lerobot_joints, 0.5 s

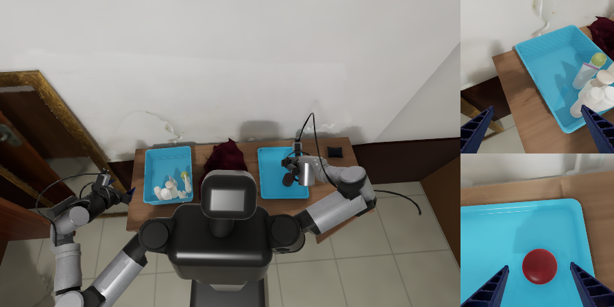R joints 78 -132 -55 -116 -34 29 2, 458 -346 41, 64 1 -77, 1 -100 0, 72. L joints 66 49 69 -129 126 52 136, 239 428 218, 77 -28 -58, -34 -94 1, 103. Camera -195 -33 1263, 49 1 -87, 1 -100 0
{"right_j1.pos": 77.6, "right_j2.pos": -132.4, "right_j3.pos": -55.1, "right_j4.pos": -115.6, "right_j5.pos": -34.0, "right_j6.pos": 29.4, "right_j7.pos": 2.0, "right_grip.pos": 70, "left_j1.pos": 66.3, "left_j2.pos": 49.0, "left_j3.pos": 69.3, "left_j4.pos": -129.1, "left_j5.pos": 126.0, "left_j6.pos": 51.8, "left_j7.pos": 135.7, "left_grip.pos": 100}

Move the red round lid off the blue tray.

{"right_j1.pos": 80.2, "right_j2.pos": -133.9, "right_j3.pos": -56.1, "right_j4.pos": -114.0, "right_j5.pos": -31.5, "right_j6.pos": 28.9, "right_j7.pos": 4.4, "right_grip.pos": 70, "left_j1.pos": 66.3, "left_j2.pos": 49.0, "left_j3.pos": 69.3, "left_j4.pos": -129.1, "left_j5.pos": 126.0, "left_j6.pos": 51.8, "left_j7.pos": 135.7, "left_grip.pos": 100}
